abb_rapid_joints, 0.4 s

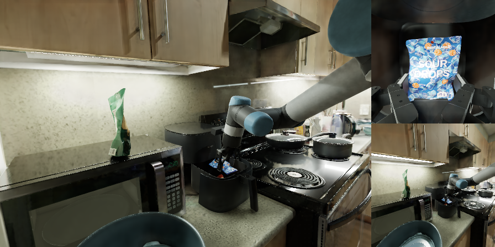R joints -202 -65 95 -134 -84 -24, 685 -100 147, 26 1 -96, 5 -100 0, 68. Camera 171 466 450, 81 -57 -14, -58 -81 -5
MoveAbsJ [-201.8,-65.4,95.2,-133.6,-83.8,-23.9], vmax, fine, tool0;
g_MoveTo 67.9;

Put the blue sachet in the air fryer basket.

MoveAbsJ [-201.6,-62.4,97.2,-138.5,-83.8,-23.7], vmax, fine, tool0;
g_MoveTo 28.5;
